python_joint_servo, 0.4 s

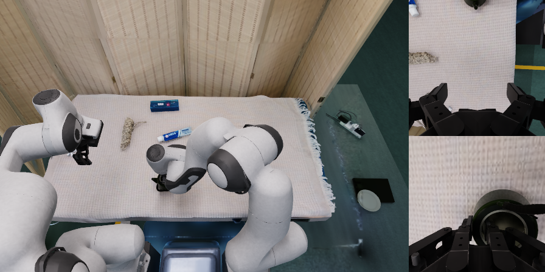R joints 16 23 25 -134 -50 158 131, 376 119 50, 21 0 -98, -98 0 -21, 16. L joints 6 -39 12 -150 8 114 59, 332 371 325, 3 0 -100, -100 2 -3, 85. Camera -123 -46 1156, 54 -1 -84, 1 -100 2
right.servo_j([0.288, 0.407, 0.444, -2.347, -0.878, 2.749, 2.287])
right.gripper.move(0.016)
left.servo_j([0.112, -0.673, 0.211, -2.623, 0.136, 1.988, 1.038])
left.gripper.move(0.085)

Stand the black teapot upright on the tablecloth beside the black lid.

right.servo_j([0.232, 0.296, 0.520, -2.388, -0.731, 2.712, 2.170])
right.gripper.move(0.000)
